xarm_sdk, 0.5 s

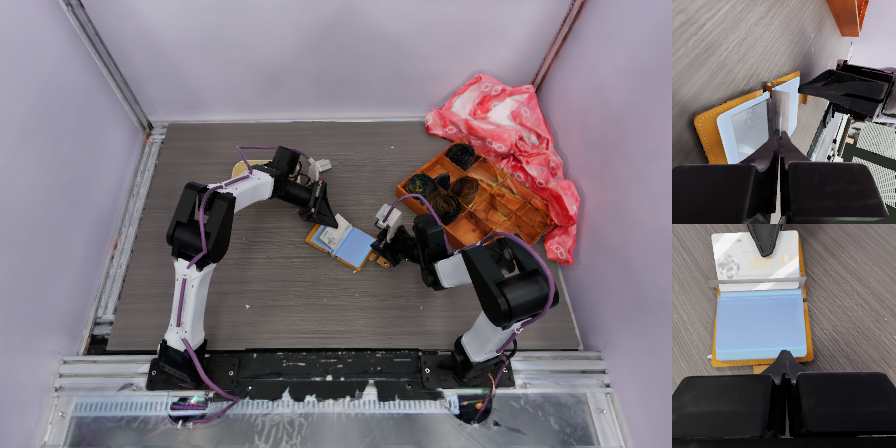R 309 -115 22, 51 75 -43, 83 -56 1, 0. L 364 -12 44, -13 -87 -48, -28 -43 86, 1. Camera -158 -29 966, 49 1 -87, -1 -100 -2
right.set_servo_cartesian([308.6, -114.5, 21.7, 179.3, -64.6, 56.4])
right.set_gripper_position(0)
left.set_servo_cartesian([364.2, -11.9, 44.1, 119.3, -11.0, -14.4])
left.set_gripper_position(5)

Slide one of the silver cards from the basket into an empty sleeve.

left.set_servo_cartesian([359.9, -18.3, 42.0, 119.6, -10.3, -14.6])
left.set_gripper_position(0)
